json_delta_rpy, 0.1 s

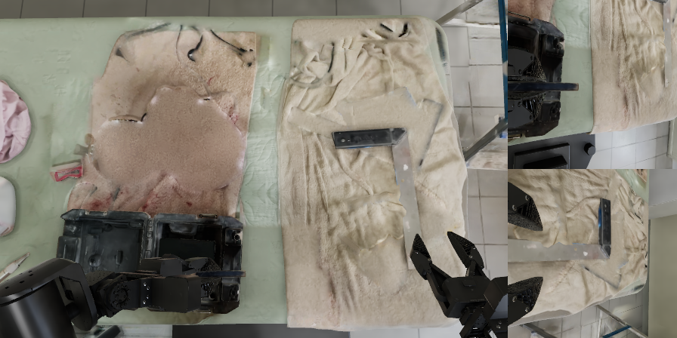R 294 -356 89, 76 5 -64, 7 -100 0, 62. L 219 90 109, 1 -57 -82, -100 0 0, 12. Camera 302 -2 853, 17 2 -98, 0 -100 -2

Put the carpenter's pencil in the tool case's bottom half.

{"left": {"position": {"x": -5.2, "y": 9.4, "z": 0.1}, "rotation": {"roll": 0.0, "pitch": -0.4, "yaw": -0.7}, "grip": 0.00}}
